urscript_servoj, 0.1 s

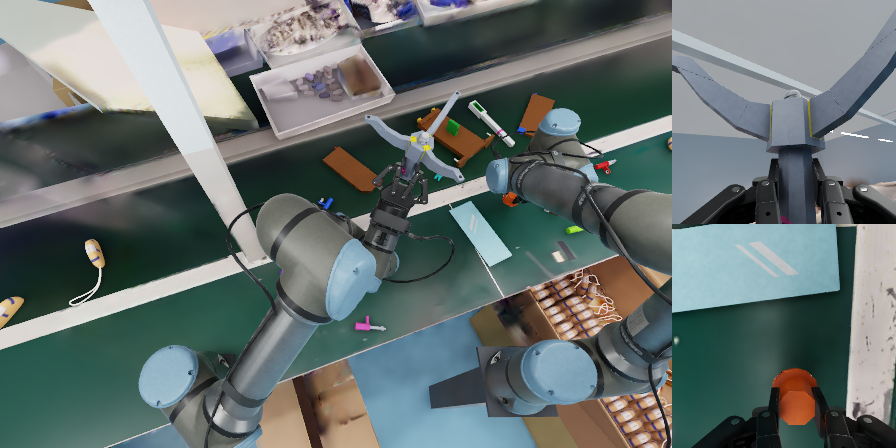R joints -84 -105 -118 -49 87 -103, 505 -477 53, -1 -3 -100, 95 32 -2, 32. L joints -134 -141 -101 94 106 18, 444 -129 322, 75 -38 54, -37 -92 -13, 32. Camera -80 39 1008, 46 1 -89, -1 -100 -2
servoj([-1.4626, -1.8249, -2.0553, -0.8522, 1.5160, -1.7919]) # right
rq_move(162) # right
servoj([-2.3360, -2.4574, -1.7635, 1.6492, 1.8414, 0.3115]) # left
rq_move(163) # left

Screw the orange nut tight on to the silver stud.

servoj([-1.4436, -1.7906, -2.0135, -0.9054, 1.5390, -1.8149]) # right
rq_move(255) # right
rq_move(255) # left
